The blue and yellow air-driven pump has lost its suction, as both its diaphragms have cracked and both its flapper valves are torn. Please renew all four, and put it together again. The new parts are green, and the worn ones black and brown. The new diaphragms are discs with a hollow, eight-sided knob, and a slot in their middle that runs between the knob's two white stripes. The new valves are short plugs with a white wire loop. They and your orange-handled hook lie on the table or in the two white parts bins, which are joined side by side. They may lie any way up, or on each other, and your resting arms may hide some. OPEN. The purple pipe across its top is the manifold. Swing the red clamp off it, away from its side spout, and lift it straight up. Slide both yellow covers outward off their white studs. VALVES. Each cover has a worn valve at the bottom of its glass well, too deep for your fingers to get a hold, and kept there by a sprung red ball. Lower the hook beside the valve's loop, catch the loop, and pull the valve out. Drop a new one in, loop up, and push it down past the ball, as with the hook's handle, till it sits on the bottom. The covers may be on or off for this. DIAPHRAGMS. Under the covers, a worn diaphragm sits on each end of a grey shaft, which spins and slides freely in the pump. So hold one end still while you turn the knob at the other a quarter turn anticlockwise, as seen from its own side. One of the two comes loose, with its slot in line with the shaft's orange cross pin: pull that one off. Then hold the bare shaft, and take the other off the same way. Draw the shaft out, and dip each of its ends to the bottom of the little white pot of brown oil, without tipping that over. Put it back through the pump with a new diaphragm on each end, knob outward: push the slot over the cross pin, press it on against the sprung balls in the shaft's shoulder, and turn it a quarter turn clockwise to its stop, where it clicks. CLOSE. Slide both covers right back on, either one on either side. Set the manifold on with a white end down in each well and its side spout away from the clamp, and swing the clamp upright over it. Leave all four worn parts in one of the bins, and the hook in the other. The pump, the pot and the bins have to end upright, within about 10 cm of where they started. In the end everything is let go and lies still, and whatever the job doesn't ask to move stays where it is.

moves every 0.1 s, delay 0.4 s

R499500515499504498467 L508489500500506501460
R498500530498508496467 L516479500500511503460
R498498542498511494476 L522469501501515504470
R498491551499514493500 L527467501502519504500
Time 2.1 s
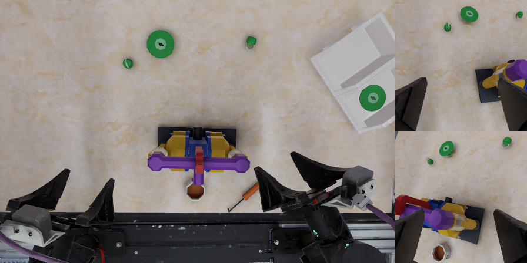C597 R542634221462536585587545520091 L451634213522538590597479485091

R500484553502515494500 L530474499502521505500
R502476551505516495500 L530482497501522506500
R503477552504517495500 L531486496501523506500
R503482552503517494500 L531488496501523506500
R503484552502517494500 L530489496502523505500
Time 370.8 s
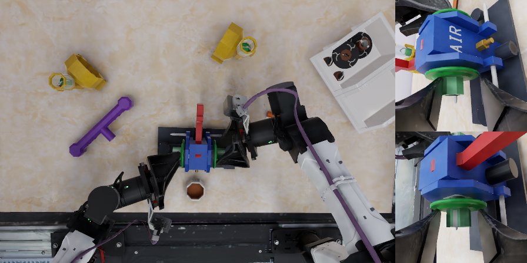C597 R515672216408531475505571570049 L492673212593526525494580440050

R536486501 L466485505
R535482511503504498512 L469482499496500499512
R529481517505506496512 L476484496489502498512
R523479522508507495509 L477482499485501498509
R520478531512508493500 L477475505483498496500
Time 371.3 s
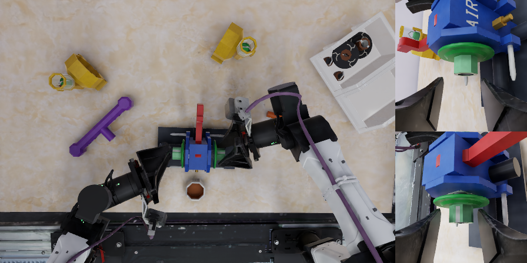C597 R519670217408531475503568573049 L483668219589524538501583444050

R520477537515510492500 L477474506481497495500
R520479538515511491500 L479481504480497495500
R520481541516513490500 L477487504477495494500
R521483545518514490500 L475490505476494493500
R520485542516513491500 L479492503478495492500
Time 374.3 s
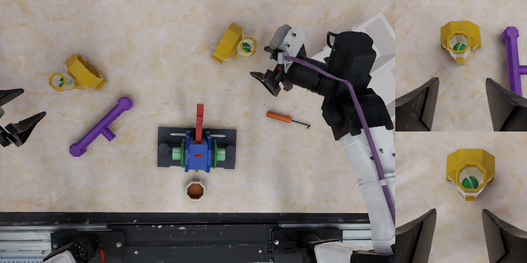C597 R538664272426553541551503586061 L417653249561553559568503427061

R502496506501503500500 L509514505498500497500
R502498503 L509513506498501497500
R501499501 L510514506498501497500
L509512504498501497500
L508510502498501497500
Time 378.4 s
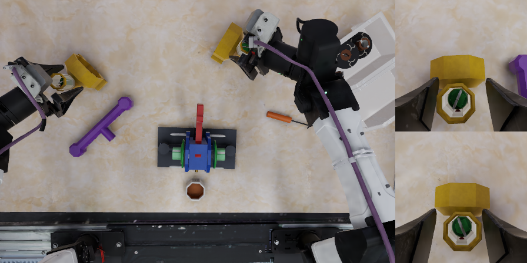C597 R526668281427551545552499585061 L432667262565549558566500425061

L496506502499498502500
L498503501
hold
hold
hold
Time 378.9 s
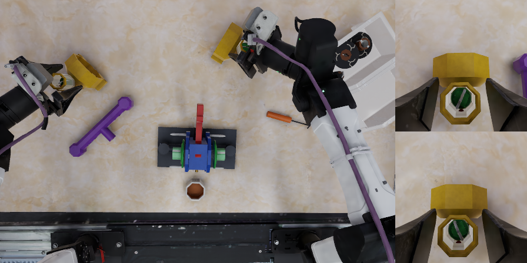C597 R526669282427550547554499584061 L431669263562551559568501427061

hold
R500500499500500500460 L501500499500501500460
R500501499500500500460 L501500499500501500460
R500501499500500500460 L501500499500501500460
R500500499500500500466 L500500499500500500466
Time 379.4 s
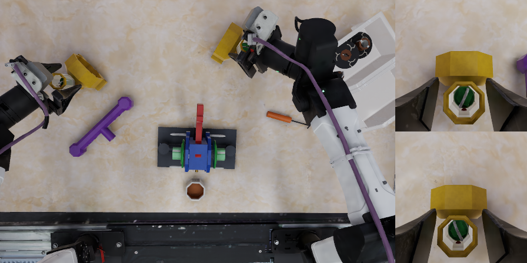C597 R526669282427550547554499584061 L431669263562552560569502427061

R500501499500500500466 L501500499500500500465
R500501499500500500466 L500500499500500500465
hold
hold
hold
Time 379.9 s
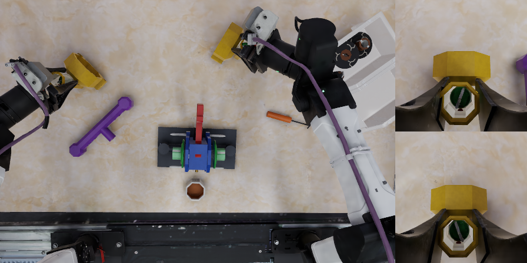C597 R526669282427550547554499584035 L431669263562552559569501427035

hold
R501479493500498500490 L500476500
R502458488500497500490 L500452500
R506447468499493500490 L507435491500504500490
R509437450500489500490 L514419485502508500490
R507439456503489501490 L514428487506508501490
R508444456506488503490 L523444478506512500490
R509458458505487503490 L529463470505516499490
R512472452502486502490 L535474462503520498490
R511477460501489502490 L530475470504517497490
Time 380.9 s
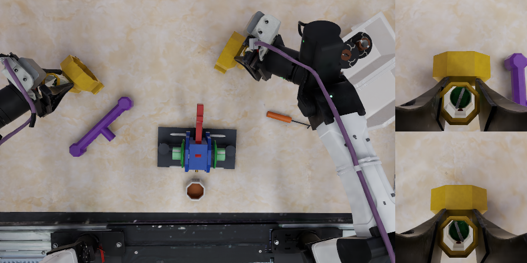C597 R528662273427555541551503586035 L432657261563555555567498426035

R513473460503489503490 L532475467506518497490
R513471458505488504490 L534477465506519496490
R514470451504486504490 L538480459506521496490
R511471460504488504490 L533479467505518495490
R510472459504488504490 L533479467505518495490
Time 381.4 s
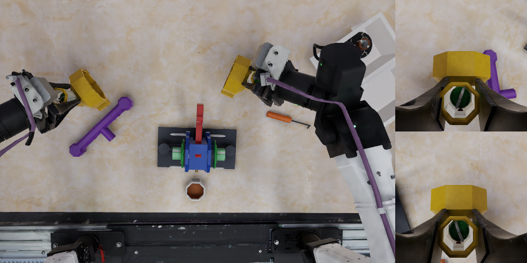C597 R530656260424555533541503591035 L440653252569557545556498417035

R510476456503487505490 L533480466505519495490
R513479448502486504490 L537481460505521494490
R511479457501488505490 L531481466504517494490
R510478455502488505490 L532480464503517493490
R509479452501487506490 L532481464503517493490
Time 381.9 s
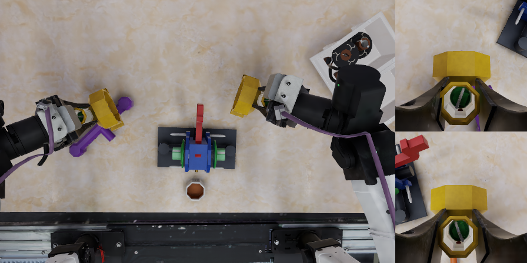C597 R535652248421555526532500595035 L449653241575558531539499408035

R511481445500486505490 L537482459503520493490
R508481454500488506490 L531482465502516493490
R504484451500488506490 L530483466502515492490
R500488447499487506490 L530486467502514492490
R500492441498486506490 L533489465502515493490
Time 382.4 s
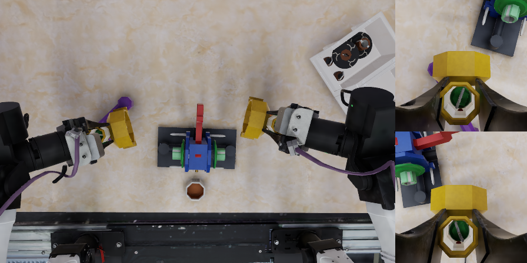C597 R540649234419556518521500598035 L459654229579559515520499402035

R491497453498489507490 L532492472502513492490
R483501468499492507490 L524494483502508492490
R478505481499495508490 L517495493502504492490
R476503489500496508490 L515493499503502492490
R481498494500498507490 L514489500503502492490
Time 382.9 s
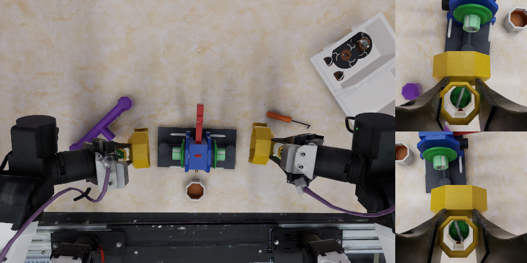C597 R542649220419558508509499600035 L469656217581559500502498400035

R485495496501499507490 L512486500503501493490
R488494496501500507490 L510484500502501493490
R490496495500500506490 L509483500502501493490
R490496494500499506490 L509483500502501493490
R490494494500499505490 L509483499502501493490
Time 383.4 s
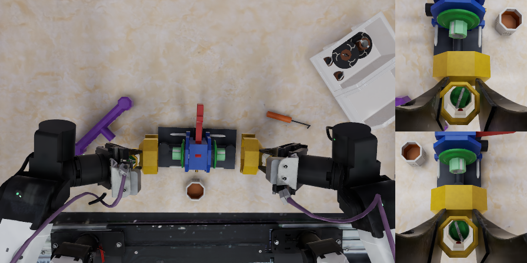C597 R536655216418557504505500600035 L471660216581559498499498400035

R491496494500499505490 L509483499502502493490
R492495494499499505490 L508484499502502493490
R494493494500499504490 L506486498501501494490
R496491495500499504490 L504489500501501496490
R496491494500499504490 L502492501
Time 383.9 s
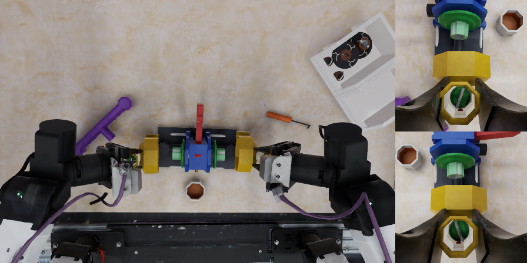C597 R534658216417555505506500600035 L472659216582558499500499400035

R497491493499499504490 L501496502
R497491493499499504490 L500498502
R497491493499498504490 L499498502
R497492494499498503490
R498495494498498503490
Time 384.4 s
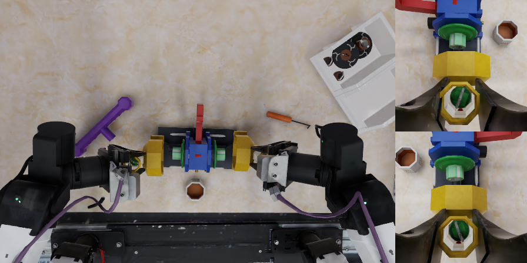C597 R533659217417555506507500600035 L474656215585553498498499400035

R498497495498499502490 L499502499
R499497497 L499503499
R499498500 L499503499
L499503499
L499503500
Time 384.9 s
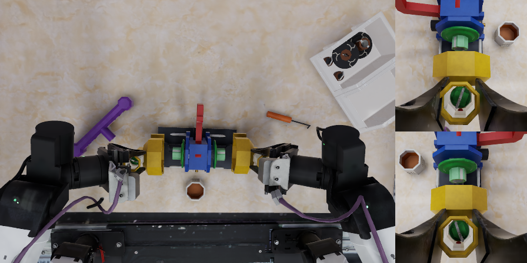C597 R533657215415553505506501600035 L474655216585553499498501400035

L499503500
R497502501501500500490 L502506502501500500490
R495505502502500501490 L504508503
R495506502 L504509504
R495508502 L505512503501501500490
R495507502 L505515503
R494507503 L505516502500501500490
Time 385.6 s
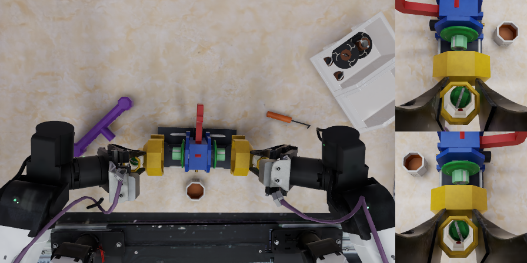C597 R532657215415552504505501600035 L474655216585553499498501400035

R495508503 L505517501
R496509503 L504517500
R498508503 L503514500
R498506503 L502511501
R499505504 L502509501
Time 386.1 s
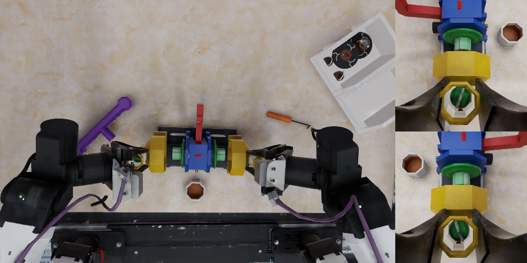C597 R530659214414551504505500600035 L475657217585553499497503400035

R499504503 L501508500
R500505503 L501508500
R500505503 L501509499
R500505502 L501508499
R500504502 L501506499
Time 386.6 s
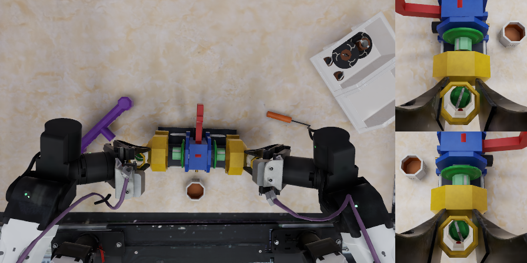C597 R530659214414551504505500600035 L476658217585552499497503400035

R501504502 L500502501
R501503502
R502503501
R502503501
R502503501
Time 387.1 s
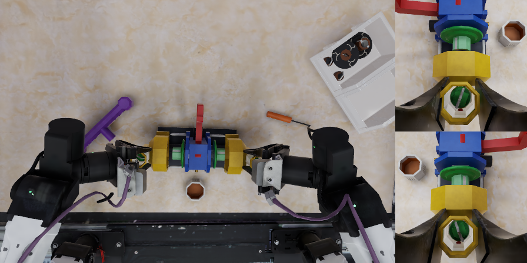C597 R529660215414550505505499600035 L476661217585552498497502400035

R501503501
R501502501
R501502501
hold
hold
hold
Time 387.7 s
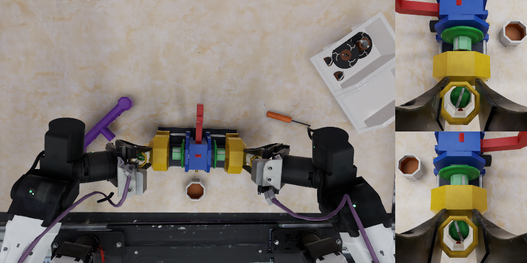C597 R529660215414551505505499600035 L476661217585552498497502400035

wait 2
L500500500
R500500500 L502500500
L503499500
L504499500
L505499500
L505499501
L505499501
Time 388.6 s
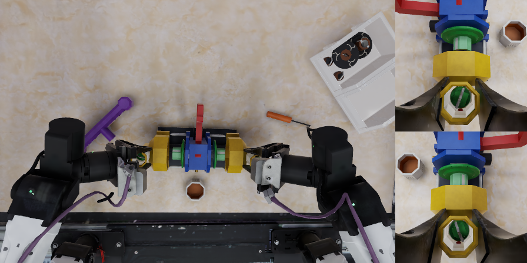C597 R530661215414551505505499600035 L477661217585552498497502400035

L506499501
L507499501
L507500501
L505500500
L504500500
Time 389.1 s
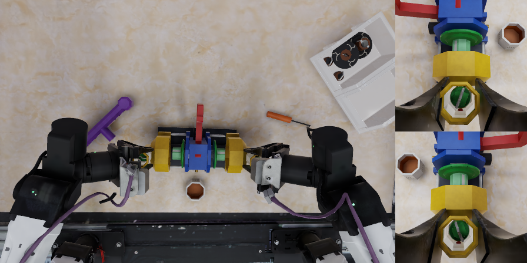C597 R530661215414551505505499600035 L478660217585552498497501400035

L503500500
L502500500
hold
hold
hold
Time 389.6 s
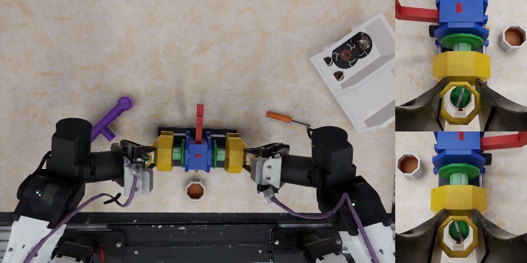C597 R530661215414551505505499600035 L479660217585553498497501400035

hold
hold
hold
hold
hold
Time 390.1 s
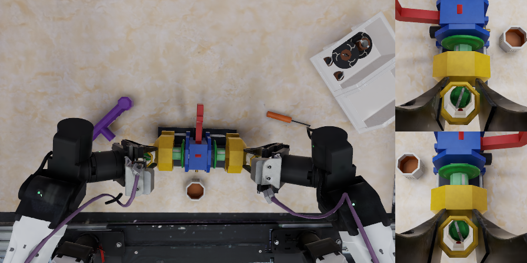C597 R530661215414552505505500600035 L480661217585552498497502400035

hold
hold
R499500500 L505499499
R498500500 L511499499500500499490
R497500500501501500490 L516499499
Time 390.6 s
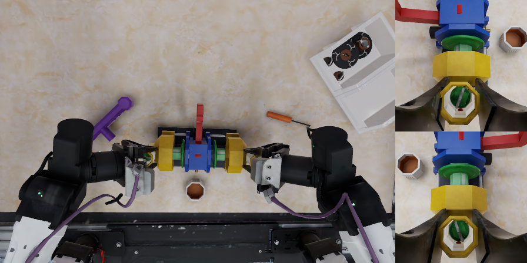C597 R530661215414551505505499600035 L480661217585552499497502400035

R496500499 L517499500500499498490
R496499499 L512499501
R496498498 L510499501
R497498498 L509499501498499498490
R497498498 L510499501
R497498498 L509499501
R496498498 L506499501
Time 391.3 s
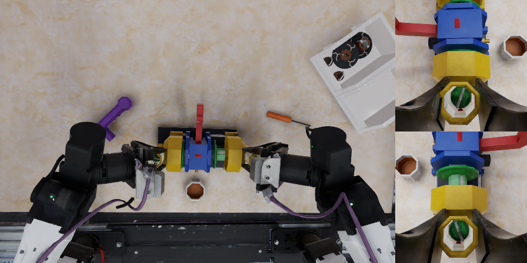C597 R529661216414551506506499600035 L485661216586551498496503400035

R494498498 L505499501
R492498498 L504499501
R492498499 L504499501
R495498500 L504499501
R497499500 L504499501
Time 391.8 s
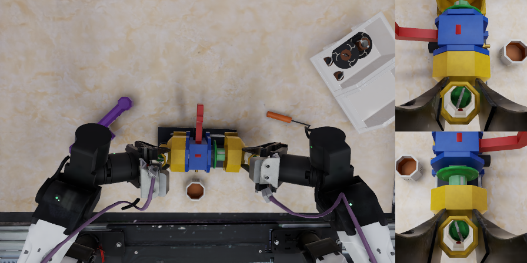C597 R528661215414551506506499600035 L487661216586551499497502400035

R498499500 L504499501
L504499501
L504499501
L504499501
L504499501
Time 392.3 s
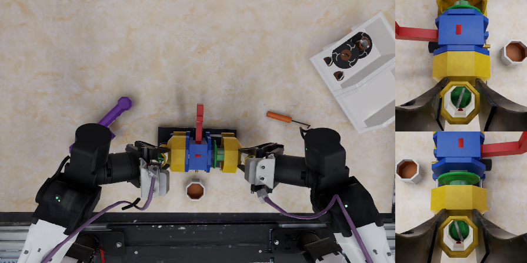C597 R527661215414551505506499600035 L487661216586551499498502400035

L503499501
L503499501
L503499501
L503499501
L503499501
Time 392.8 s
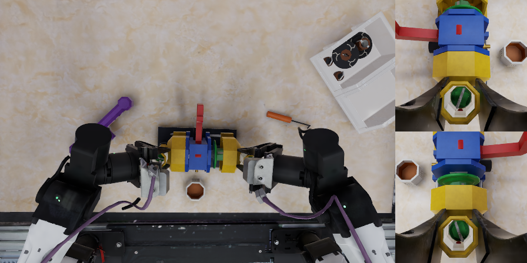C597 R526661215414551506506499600035 L487661216586551499498502400035

L503499501
R495499500500499501490 L503499501
R490499500 L503499501
R490499500 L503499501
R487499501500500502490 L503499501
R488499502 L503499501
R487499502499500503490 L503499501
R490499502 L503499501
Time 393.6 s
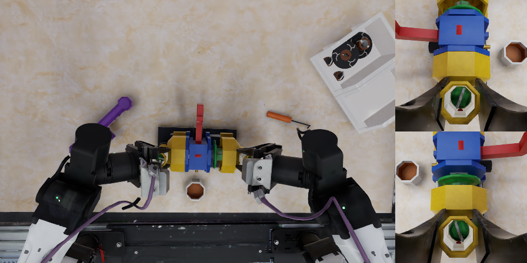C597 R525661215415552506506498600035 L487661216586551499498501400035

R490499502500500503490 L503499501
R488499502500499503490 L503499501
R486499502500499503490 L503499501
R487499502500499503490 L503499501
R489499502499499503490 L503499501
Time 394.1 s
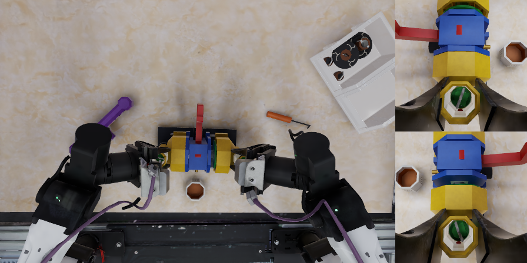C597 R522661215414551507507498600035 L487661216586551499498501400035

R491499502499499504490 L503499501
R493499502499498503490 L503499501
R493499502500498503490 L503499501
R493499501500498503490 L503499501
R493499501500498503490 L503499501
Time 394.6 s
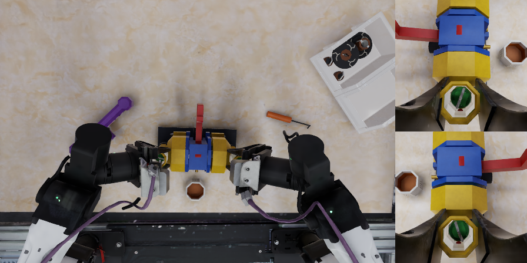C597 R520661215414551508508498600035 L487661216586551499498501400035

R494499501500498503490 L503499501
R496499501500498503490 L503499501
R496498501500498502490 L503499501
R496498501500498502490 L503499501
R496498501 L503499501
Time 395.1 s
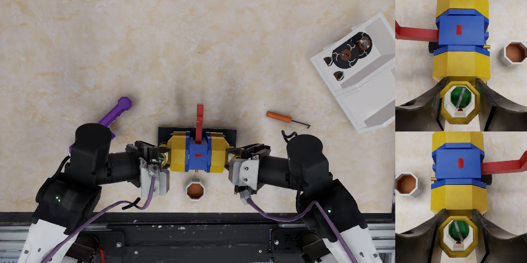C597 R519661215414550507508498600035 L487661216586551499498501400035

R496498500 L503499501
R496498500 L503499501
R496498500 L503499501
R496498500 L503499501
R496498500 L503499501
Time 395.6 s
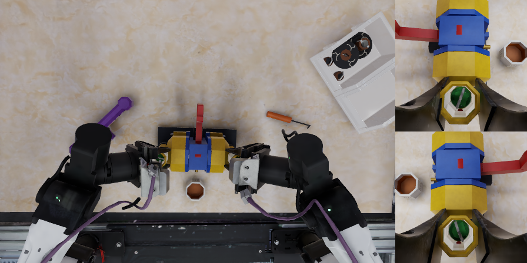C597 R519661215414550507507499600035 L487661216586551499498501400035

R496498500 L503499501
R496498500500498502528 L503499501501501499527
R496498500500498502528 L503499501501501499527
R496498500500499502526 L503499501501501499527
L496502500
R505503499498502497500 L493505500498498503500
R506504499498502496500 L493505499498498503500
R506504499498502497500 L494505498498499503500
R505503500499502497500 L494505499498499503500
R504502502500502497500 L495504499498499502500
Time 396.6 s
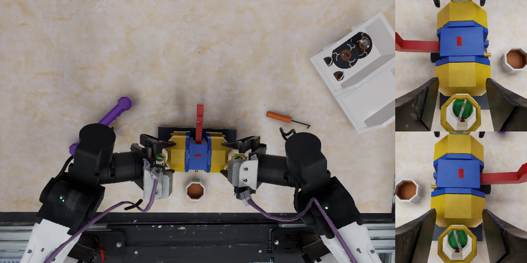C597 R517660216411546505504497600061 L490659217588548498495504400061

R509498502 L491500501
R514494502 L487495502
R518490502 L484492502
R521488501 L484488502
R520485500 L485485500503501499500
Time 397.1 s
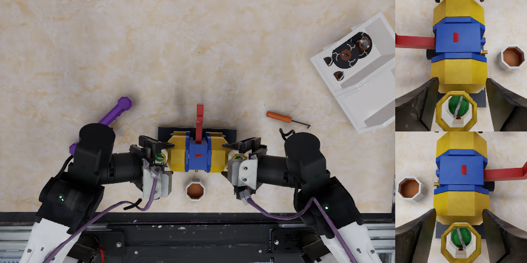C597 R518661215412548504505500600061 L489660216587549497496501400061

R518485497502498502500 L486484498502502499500
R516485496502497502500 L477482497502501499490
R515487495501497502500 L468480496501499499490
R512488495501497501500 L468482496501498499492
R512488495501497501500 L467492494500493500500
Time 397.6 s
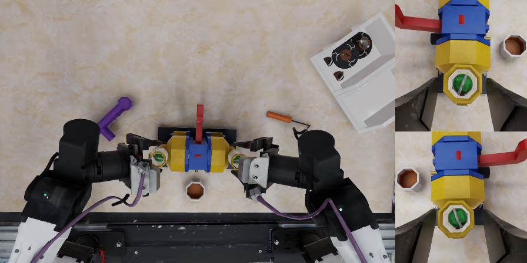C597 R524658216414551507508500600061 L481659217586552499499500400061

R513487495 L468501493500490502500
R511489495501498501500 L476503493500491502500
R512489495 L472512494498487504500
R512489495500498501500 L469519497497485506500
R510489496 L472518498497486506500
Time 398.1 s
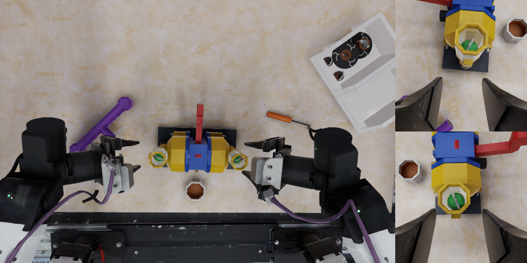C597 R530656216415553507508500600061 L469656219584554506508500400052

R513491502500499495500 L467519502498483507500
R515495505498500488500 L466519504499482508500
R514498506497500488500 L472517503499485507500
R518506508495502483500 L467518505499483508500
R521512506493503479500 L465519506499482508500
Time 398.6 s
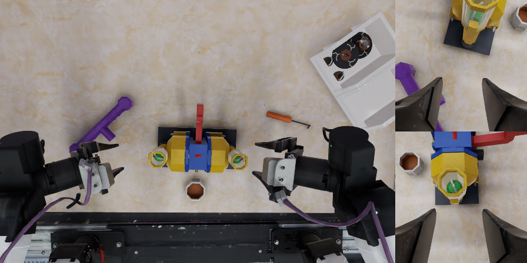C597 R535653216416554507508500600061 L458661218580558518524497403052

R518511504494503482500 L470517504499485507500
R520512507495504480500 L466518504498483508500
R520515505494503478500 L465519505498482508500
R516513504494502481500 L471517504499484507500
R517516507494503480486 L466519504499482508500
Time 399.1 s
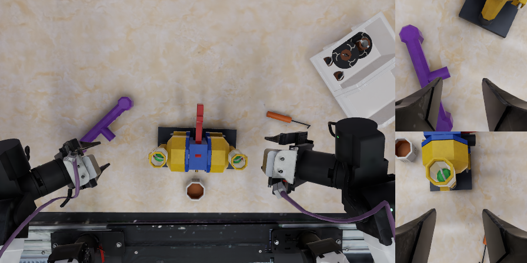C597 R540650222428568509512500599061 L446667218570564531544495410052

R520519507494504478486 L464518505499481509500
R516517505494504482490 L469515505500484508500
R518521507494504479500 L477510504500489506500
R520525508493505477500 L490505504501495504500
R522530511493506474500 L495502503502497503500
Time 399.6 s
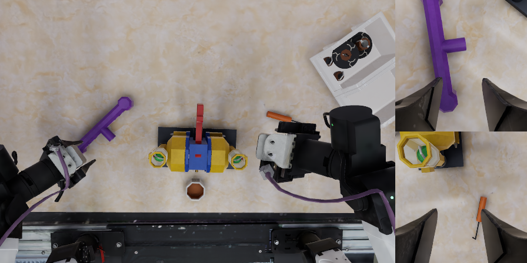C597 R545653226444583508515500599048 L436673219559570540560495420052

R524535513493506472500 L496502503501497503500
R525537511494507472500 L496502502501498502500
R524533510495506474500 L497502501501498502500
R521527509497505478500 L498502501
R515517507498504485500 L498501500
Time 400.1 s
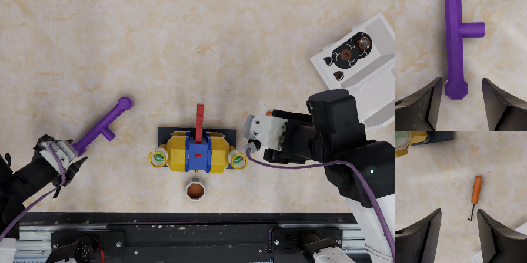C597 R551662230467594505519502598048 L431675219553572544566497425052

R512513506499503487500
R510512506499503489500
R509513505499502489500
R508514503498502490500
R507513503498502491500
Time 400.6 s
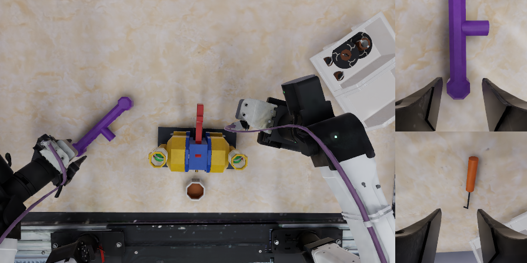C597 R557671234490599501524502597048 L430676220551573546568499426052

R506511504499502491500
R506511504499502492500
R506510503499501492500
R504508501499501494500
R503506501499501495500
